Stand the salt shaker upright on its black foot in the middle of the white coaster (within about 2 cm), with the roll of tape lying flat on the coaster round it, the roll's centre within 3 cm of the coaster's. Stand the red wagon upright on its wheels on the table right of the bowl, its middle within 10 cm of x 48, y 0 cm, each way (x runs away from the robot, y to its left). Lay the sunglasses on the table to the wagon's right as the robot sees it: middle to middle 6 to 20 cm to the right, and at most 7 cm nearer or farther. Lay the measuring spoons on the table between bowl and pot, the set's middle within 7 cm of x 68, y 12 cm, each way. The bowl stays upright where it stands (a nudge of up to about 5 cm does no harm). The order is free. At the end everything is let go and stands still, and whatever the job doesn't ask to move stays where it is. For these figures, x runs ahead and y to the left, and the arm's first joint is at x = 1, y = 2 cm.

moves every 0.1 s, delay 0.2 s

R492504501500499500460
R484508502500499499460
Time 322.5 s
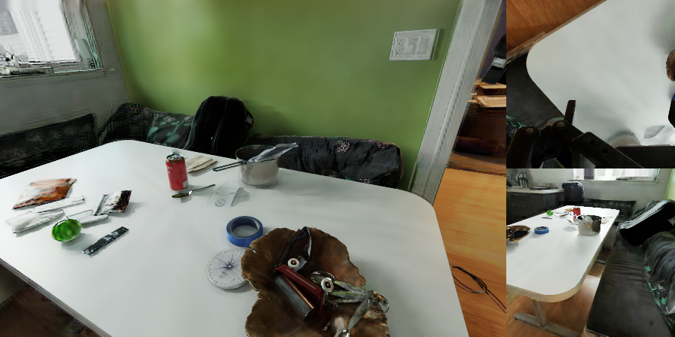C525 R609521366480597512417490445089e675448250

R469516504499498498460
R456523507499497498462
R441531509498496497471
R432537511498496496480
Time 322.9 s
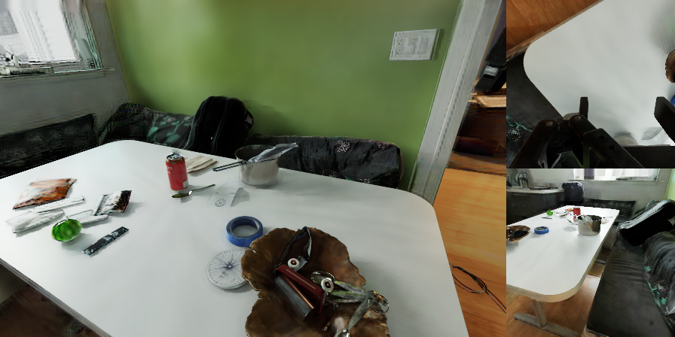C525 R605523366480597512418490443063e674446253

R425539513497495495489
R422540515497495495500
R420540516497495495500
R419541518497496495500
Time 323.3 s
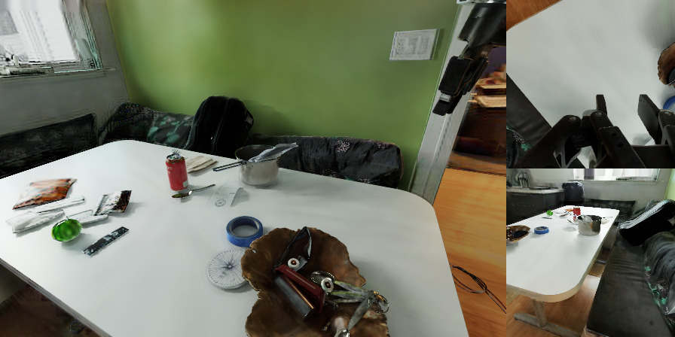C525 R587534367483598510422493438038e666438267

R418541518496496495500
R417541518496496496500
R416542518496495496500
R416542518497495496500
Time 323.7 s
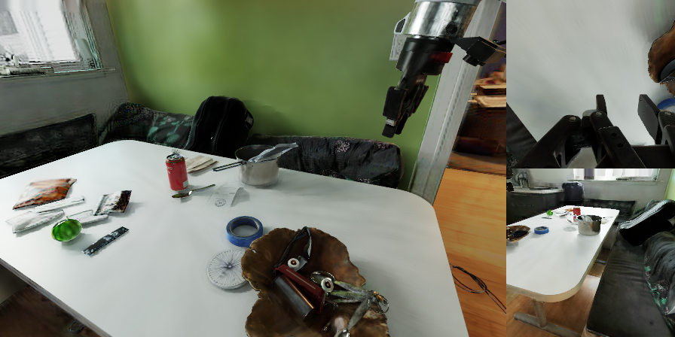C525 R566545370488599507425496434038e649432286

R416542517497495496500
R417542518498496496500
R418543519498495495500
R419545519499495495500
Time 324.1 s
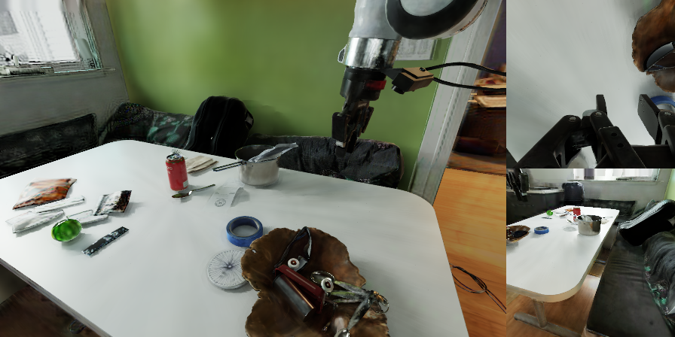C525 R544557372492600503429496429038e629435303

R422548518499495495500
R424551517498496495500
R430552516498497495500
R434552516498498496500
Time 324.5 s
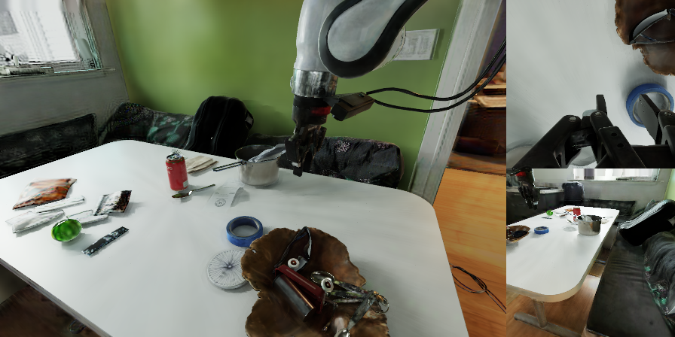C525 R522569376495600502434498425038e611445316

R444547515499498496500
R452542513500499497500
R464530511
R474521509
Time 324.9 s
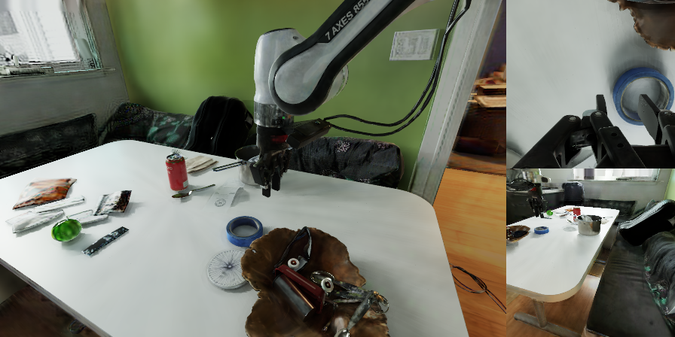C525 R505584378498600500436498423038e596460325

R484510507
R491502506
R496498504
R499496503
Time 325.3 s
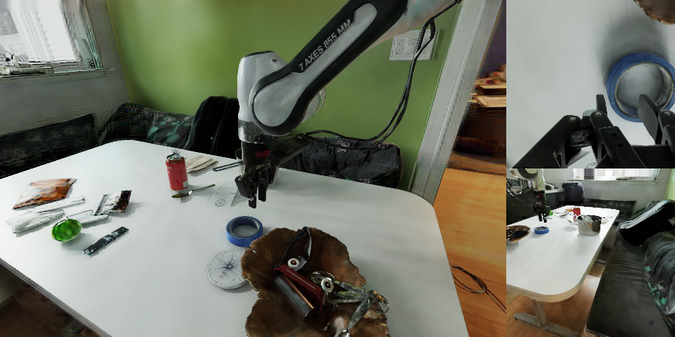C525 R497592380498600500437498423038e589469328

R500496502
R501497501
R501498501
hold
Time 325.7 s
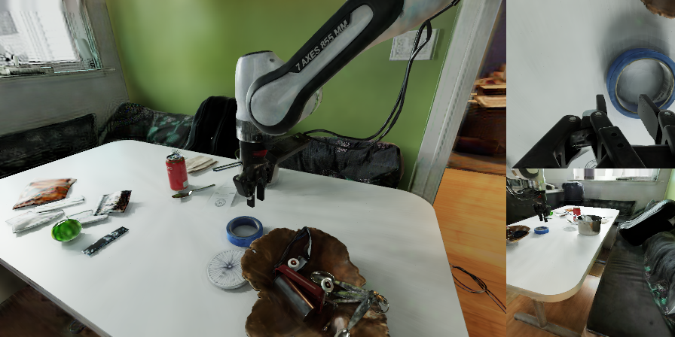C525 R497592381498600500436499423038e589470328

hold
hold
hold
hold
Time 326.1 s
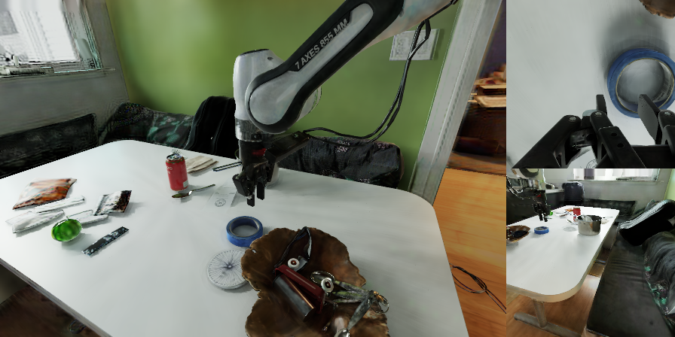C525 R497591381499600500436500423038e588470328

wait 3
R497510501
R495520503499499499500
R493533504
R492543506
R493543505
R493538505
R492528505
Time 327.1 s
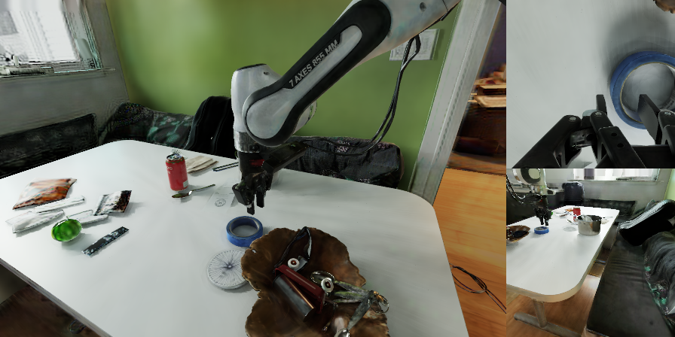C525 R496600381502600499436500423038e586475330

R492520505
R494513504502500503500
R496510503502500503500
R497507502
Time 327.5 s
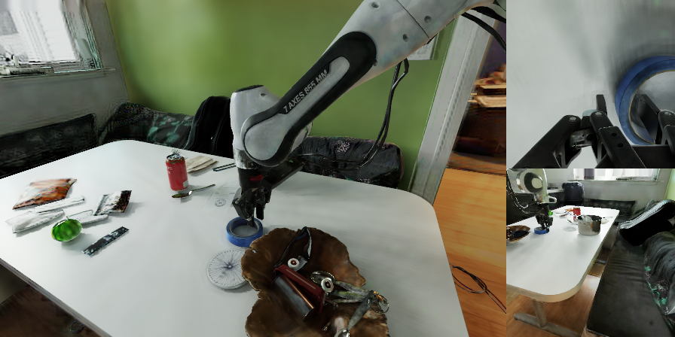C525 R496609381502600499436500423038e583482331

R498506501
R499504501501500502462
R499503501501500502462
R499502501501500502466
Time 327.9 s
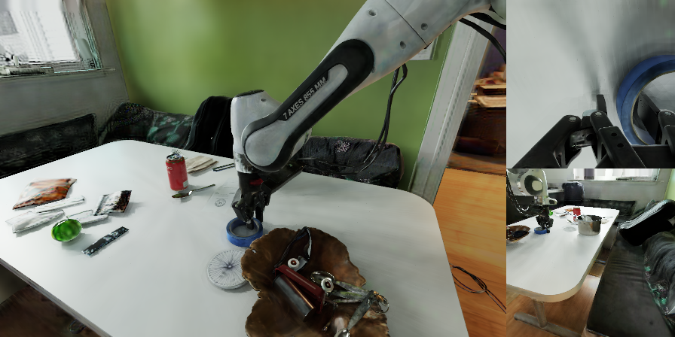C525 R496611382502600499436500423036e583483331

R498501501501500502475
R498501501501500502484
R498501501501500502489
R499501501500500501489
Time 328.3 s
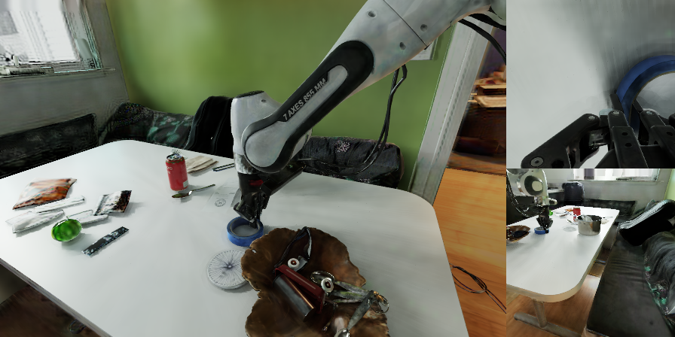C525 R495611382502600499436500423012e583483331

R500501500500500501489
hold
hold
hold
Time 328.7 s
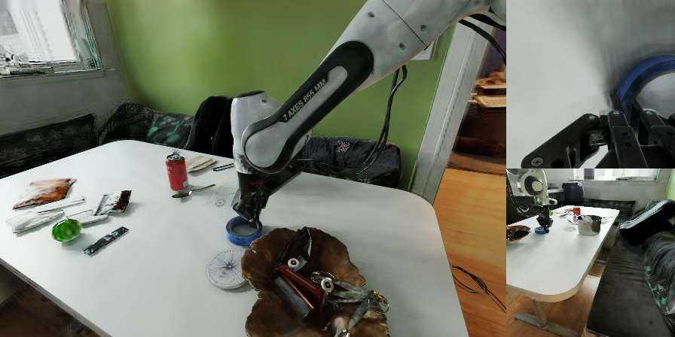C525 R495611382501600500436500423012e583484331

R502501499
R503491499
R504482498
R503468496
R502454494
R495454481
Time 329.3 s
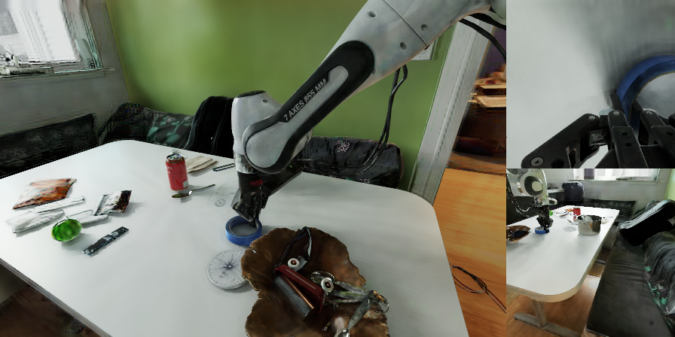C525 R495611382500600500436500423012e583483331

R490459468
R483472446498500497490
R477482432498500497490
R478490430498500497490
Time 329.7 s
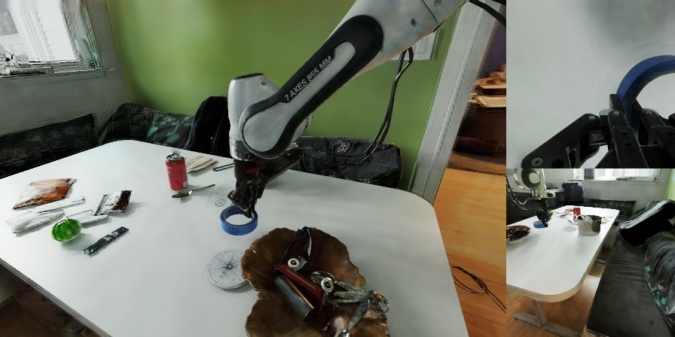C525 R491601380498600502436500423012e584478328

R482494435498500497490
R493500454499500497490
R502506471
R508509487
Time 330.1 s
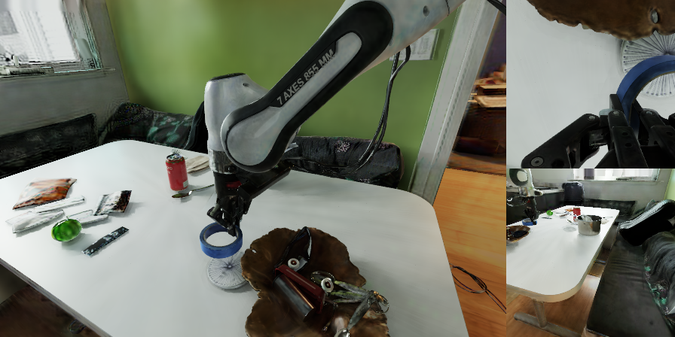C525 R482601360498600500437499422012e581476321

R510511495
R509509498
R508508499
R507505499
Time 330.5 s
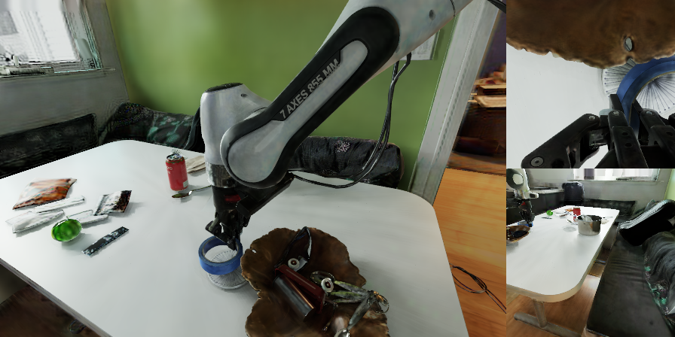C525 R484604354500600500437500422012e580477319

R508503498
R505500499
R503497500
R502495501
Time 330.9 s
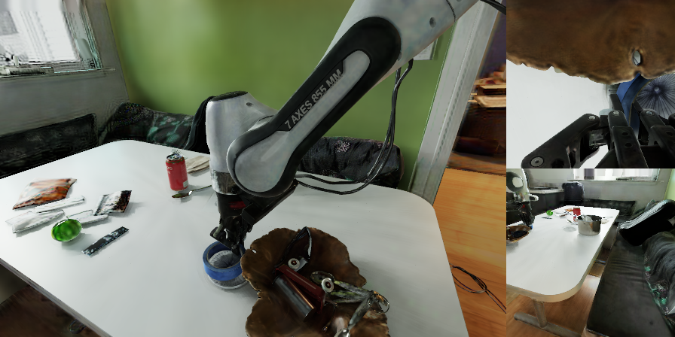C525 R486608353500600500437500422012e579477319

R501494501
R501494501
R501494501
R501494500
R501495499
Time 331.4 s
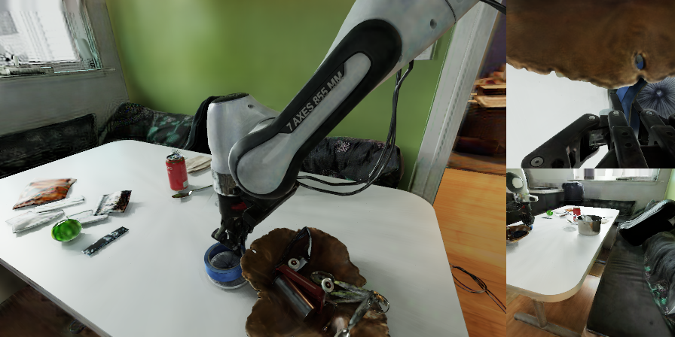C525 R486608353500600500437500423012e579477319

R501496499
R502498498
R503499498
R502500498
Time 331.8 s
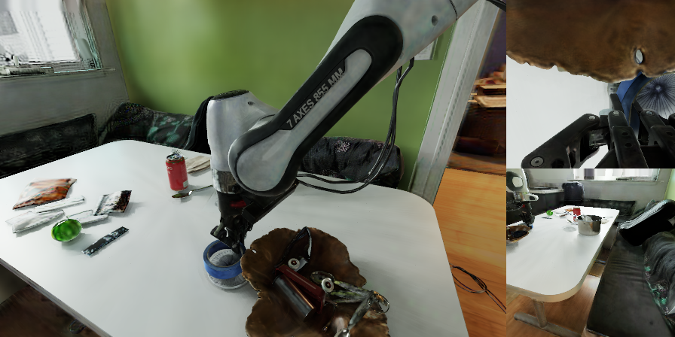C525 R486607354499600501437500423012e580476319

R501501498
hold
hold
hold
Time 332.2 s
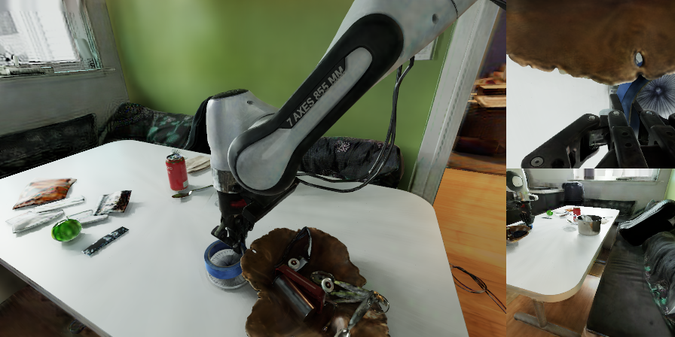C525 R486607354500600500437500423012e580476319

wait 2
R500503500500501500527
R500506500500500500527
R500506499500500500526
R499506499500500500517
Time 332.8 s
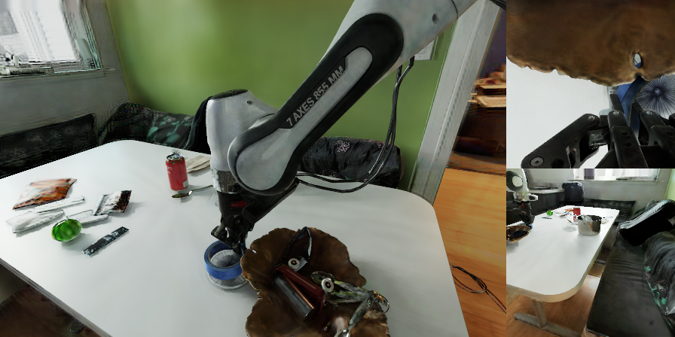C525 R486607353500600500436500423017e580476319

R499496500500500500509
R498487500
R498469501
R499453500
